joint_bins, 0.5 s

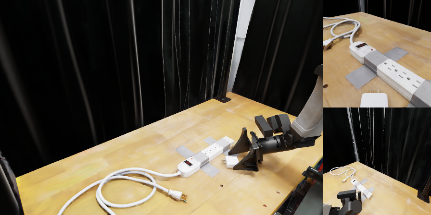R joints -27 140 60 33 -68 -45, 434 -62 17, 65 70 -28, 73 -68 0, 74. Camera 153 521 543, 68 -57 -47, -64 -77 1

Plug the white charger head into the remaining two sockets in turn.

128 128 128 128 128 129 255
